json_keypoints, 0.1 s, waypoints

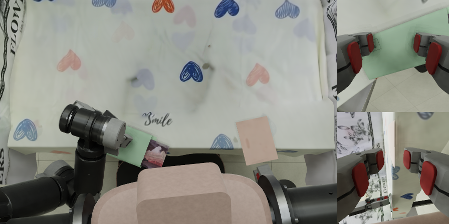R 98 -277 8, 97 17 -15, -15 0 -99, 47. L 270 165 22, 9 -9 -99, -75 -66 -1, 90. Camera 81 16 1173, 19 -2 -98, -11 -99 0
{"right": {"points": [-18.6, -298.0, 25.9, 103.3, -277.3, 40.9, 93.2, -277.4, -24.9]}, "left": {"points": [259.2, 175.0, 140.8, 228.6, 128.1, 21.3, 310.6, 201.1, 22.0]}}

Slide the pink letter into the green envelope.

{"right": {"points": [-4.7, -296.1, 28.7, 116.9, -275.5, 41.3, 107.5, -275.6, -19.6]}, "left": {"points": [259.0, 174.9, 140.7, 228.4, 127.9, 21.2, 310.4, 201.1, 22.0]}}
